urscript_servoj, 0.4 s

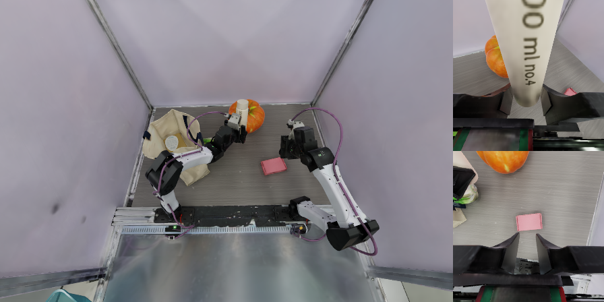R joints 16 55 63 -54 5 9, 242 -245 222, 68 11 -72, 10 -99 -5, 39. L joints -44 101 63 26 -11 -11, 397 -46 183, 82 -53 -21, -51 -85 16, 59. Camera -170 16 951, 50 2 -87, -1 -100 -3
servoj([0.2752, 0.9629, 1.0910, -0.9389, 0.0787, 0.1632]) # right
rq_move(141) # right
servoj([-0.7673, 1.7658, 1.0949, 0.4577, -0.1993, -0.1951]) # left
rq_move(85) # left

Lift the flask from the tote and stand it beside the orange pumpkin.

servoj([0.0492, 0.9324, 1.0562, -0.8083, -0.0181, 0.0780]) # right
rq_move(138) # right
servoj([-0.8091, 1.9801, 1.0611, 0.8780, -0.0920, -0.0730]) # left
rq_move(114) # left
